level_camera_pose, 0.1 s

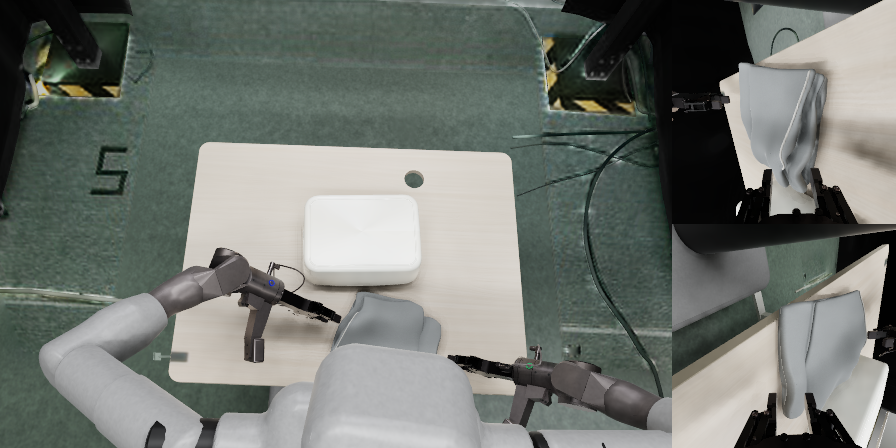R 267 1236 137, -73 65 23, -62 -76 19, 28. L -9 1213 230, 77 59 -24, -56 81 18, 39. Camera 1286, 0 94 35, 100 0 0
R567809284427565523438424519028 L498803307577559476444581518039

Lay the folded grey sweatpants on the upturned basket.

R562812286427564523438424519032 L502807306577559476444581518070
